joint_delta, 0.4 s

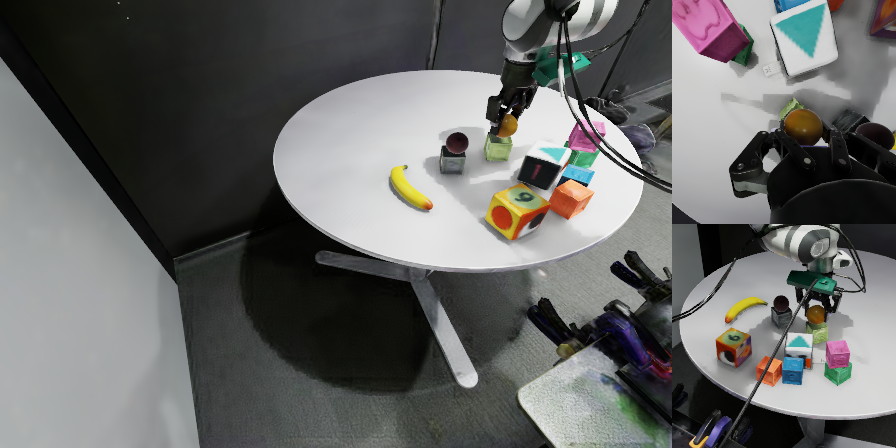R joints -13 41 2 -96 -2 137 -15, 662 -133 84, -2 0 -100, -8 100 1, 61. Camera 147 537 533, 66 -24 -71, -42 -90 -8

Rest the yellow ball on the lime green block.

R502512499505498516502460
